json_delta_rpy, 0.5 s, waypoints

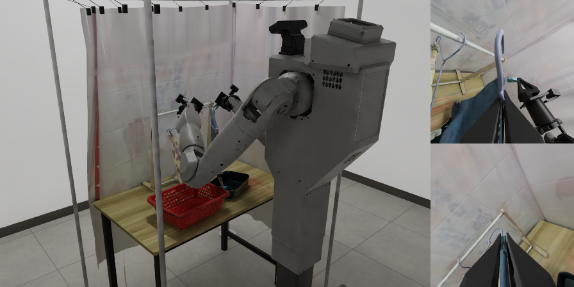R 734 -189 494, 90 -39 -20, -42 -67 -61, 10. L 718 -13 493, 60 -78 -14, -37 -44 82, 4. Base. Camera -845 1182 1005, 72 -61 -34, -64 -76 0

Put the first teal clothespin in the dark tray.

{"right": {"position": {"x": -31.3, "y": -2.3, "z": -6.9}, "rotation": {"roll": -0.1, "pitch": -0.1, "yaw": 2.5}, "grip": 0.00}, "left": {"position": {"x": 0.0, "y": 0.0, "z": -0.5}, "rotation": {"roll": 0.1, "pitch": 0.1, "yaw": 0.0}, "grip": 0.00}}
